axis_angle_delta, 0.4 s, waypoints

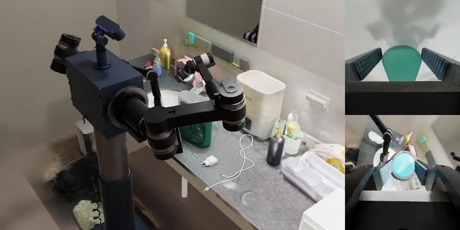R 468 79 386, 47 70 -53, 83 -14 55, 47. L 539 377 -130, 13 -10 -99, 57 82 0, 82. Camera -590 -1270 1310, 49 67 -56, 81 -59 0

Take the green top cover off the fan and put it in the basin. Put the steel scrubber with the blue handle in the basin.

right position: 0.0 0.0 0.0; gripper: 4.0
left position: -0.2 -0.1 -4.0; rotation: 0.54 0.83 0.15 0.6; gripper: 8.4
